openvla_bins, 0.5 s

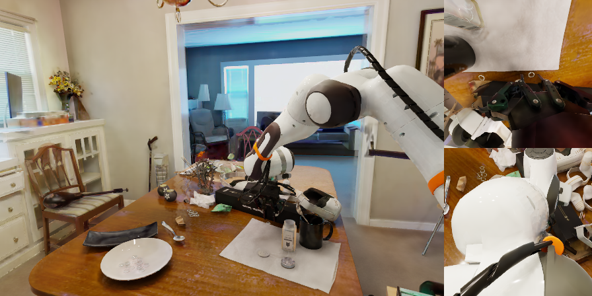R 201 289 1081, 8 97 24, -84 -6 54, 38. Camera 535, -1 -98 -20

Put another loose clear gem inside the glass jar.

128 131 129 127 127 128 111
